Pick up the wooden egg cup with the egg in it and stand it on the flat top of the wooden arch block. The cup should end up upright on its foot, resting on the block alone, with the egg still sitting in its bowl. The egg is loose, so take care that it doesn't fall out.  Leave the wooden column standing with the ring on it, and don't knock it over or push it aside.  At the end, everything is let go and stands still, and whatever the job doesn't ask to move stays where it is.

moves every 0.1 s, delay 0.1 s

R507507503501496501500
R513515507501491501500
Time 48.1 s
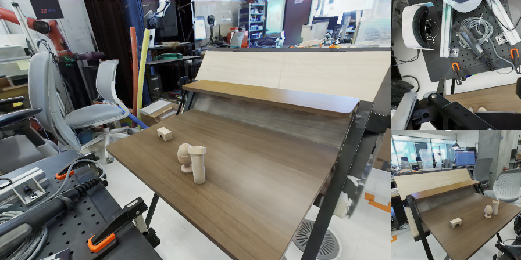C527 R421464324498595468452527583088e351404252

R523525512503486502500
R530533513503482502500
R527528509502485502500
R528529509502483502500
R530530511503481502500
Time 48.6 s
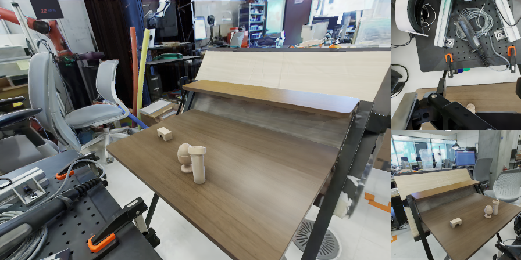C527 R428473329499596471438522575088e355402254

R528529510503482501500
R530532510503481501500
R531534511503479501500
R529531510503481501500
R529532511503480501500
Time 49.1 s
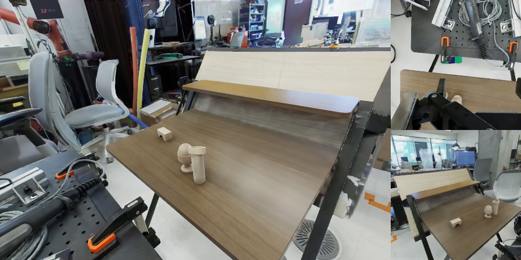C527 R438484333502597476422517561088e362400258

R531534512503479501500
R528531511503481501500
R529533511503481502500
R530535512503480502500
R528532511503481501500
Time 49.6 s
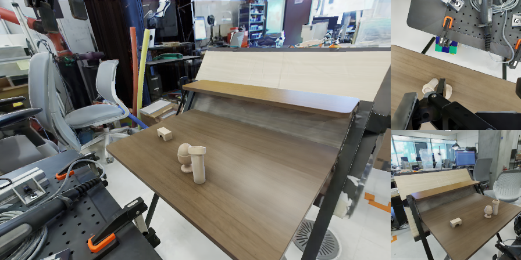C527 R448496338503598481410511542088e370397263

R528534511503480501500
R529535512503479501500
R526532511503481501500
R527534511503480501500
R529536512503479501500
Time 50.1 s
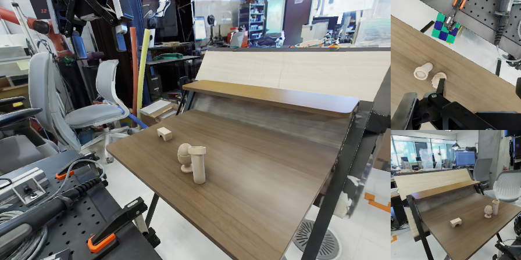C527 R456508342504599485403507522088e379396271

R527532511503481501500
R527534511503481501500
R529535513503480501500
R527531513503481501500
R527534514504481502500
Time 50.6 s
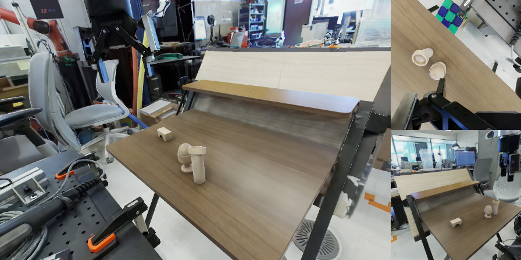C527 R465521345504599489400504499088e388397279

R528536516505480502500
R525533515505482502500
R526535515504482502500
R526537516504481503500
R525534515504482502500
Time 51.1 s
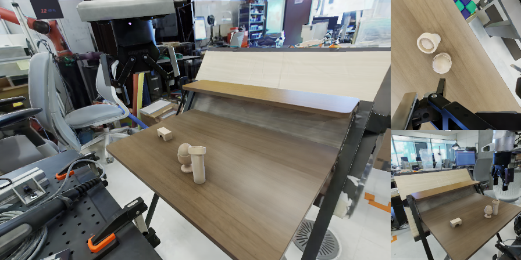C527 R472534349503600494403501476088e399400290

R526537514505482502500
R527538513505482502500
R526535512505483502500
R524532511504488501500
R520528511503493500500
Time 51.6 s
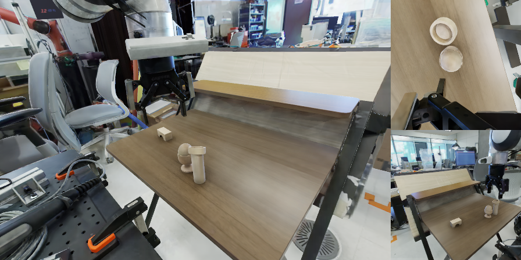C527 R479548353500600498410499457088e408405299

R517524511502496500500
R514519511502498500500
R512514509503498500500
R511510508503499499500
R510508506503499499500
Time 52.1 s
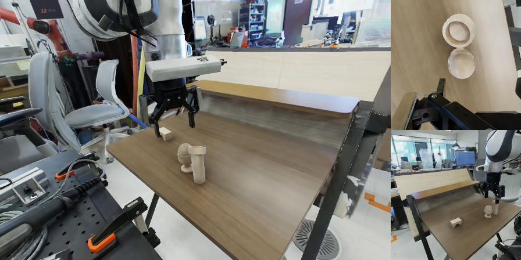C527 R482556355499600498411498454088e415410304

R509508506
R509508506
R509508506
R508507505
R507505505
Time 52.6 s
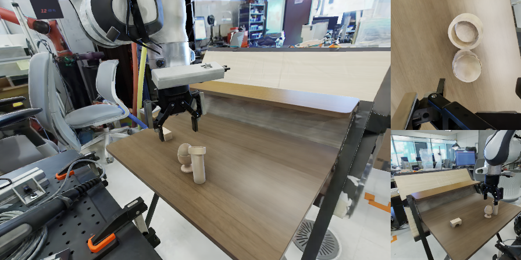C527 R484559355500600498411499454088e417412306

R506502504
R505500504
R505499504
R505498504
R505498503
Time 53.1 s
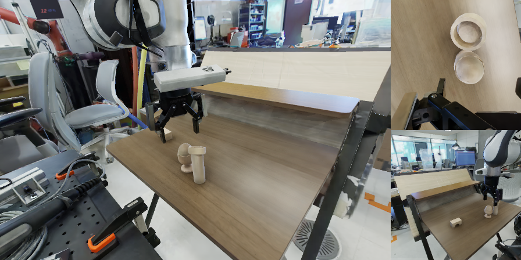C527 R485560356500600498411499454088e418413307

R504499502
R502500501
hold
hold
hold
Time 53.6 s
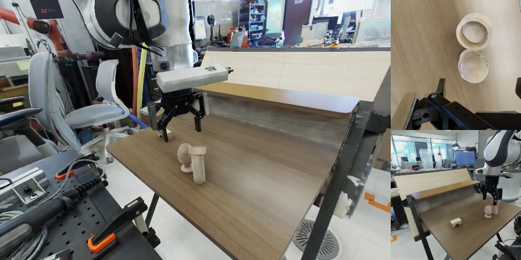C527 R486559356500600500411500454088e418413307

hold
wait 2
R501511500
R502521500
R503526500
R503527500500500500492
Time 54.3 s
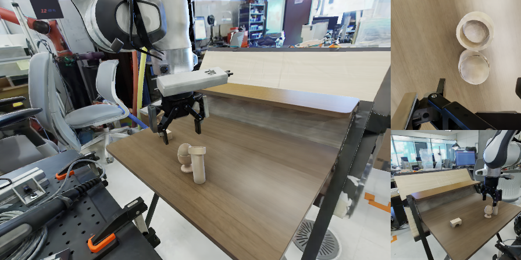C527 R485563356501600500411501454088e420415308

R503524501500500500492
R503519502500500500494
R503515502
R502512502
R502510502
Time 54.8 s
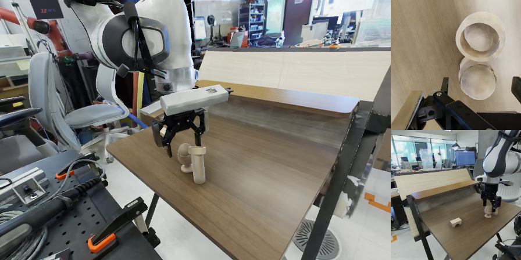C527 R486571356501600500411501454080e424419311

R502509502
R502509502
R502508502
R502505501
R502503501
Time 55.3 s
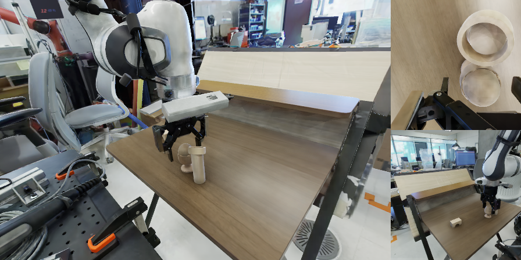C527 R486574356501600500411501454080e425421312

R501501501
hold
hold
hold
R501500501500500500460
R501500500500500500460
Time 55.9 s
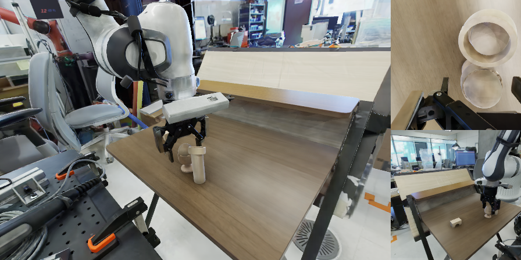C527 R486574356501600500411501454077e425422312

R500500500500500500460
R500500500500500500460
R500500500500500500460
R500500500500500500460
R500500500500500500460
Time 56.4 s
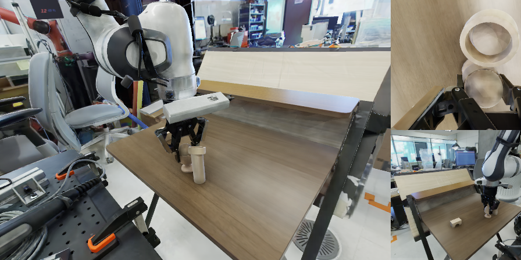C527 R486574357501600500411501454047e425422312

R500500500500500500460
R500500500500500500460
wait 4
R499490501500502500490
R498480503500504500490
R493466514500508501490
R487454524499511501490
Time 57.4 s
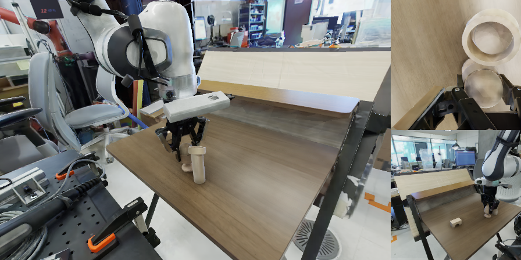C527 R487572358501600501411502455047e424421312

R479454533499513501490
R474458538498513501490
R473466537498513501490
R480477523497511501490
R482484523497511501490
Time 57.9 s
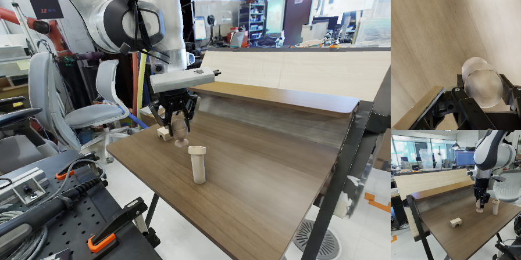C527 R480560373501600503406502466047e418417313

R483487524496512501490
R481488531496513501490
R485490525496510501490
R485494528497510500490
R485498529496511500490
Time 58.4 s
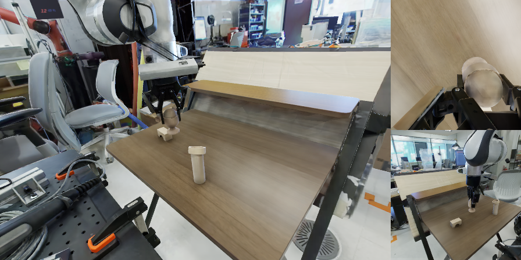C527 R474557385500600503403501476047e414417316

R484500534496512500490
R487500527496510500490
R488501526496510500490
R490502523496509500490
R492502521496509500490
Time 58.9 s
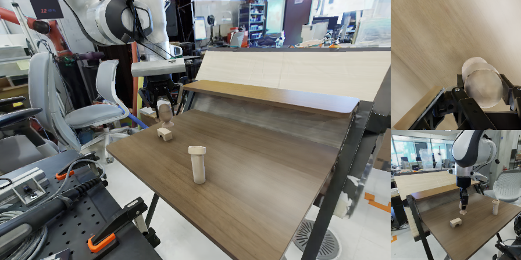C527 R468557397500600503401500486047e413420321

R492501519496508500490
R494501514496507500490
R495500511496506500490
R496500508496505499490
R496500507496505499490
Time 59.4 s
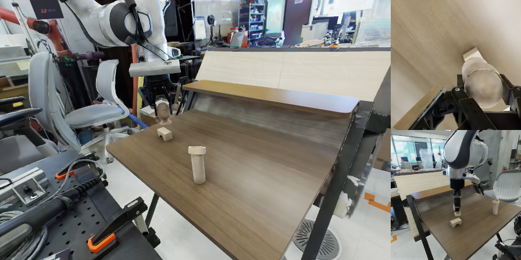C527 R466559404500600503400500491047e412422325

R495500506496504499490
R495500505496504499490
R496499505496504499490
R497499503496503500490
R498498501496503500490
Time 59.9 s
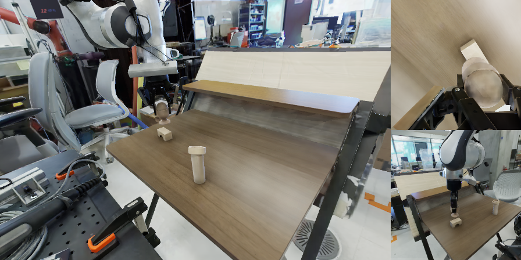C527 R464560407500600503400500493047e412424326

R499498499496503499490
R499498497496503499490
R498497497496503499490
R499497496496503499490
R499497496496503499490
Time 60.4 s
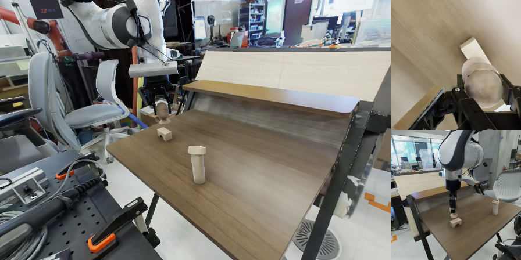C527 R464560408500600502400500494047e412425327

R500497497497502499490
R501498497
R501498497
R501499497
R501499498
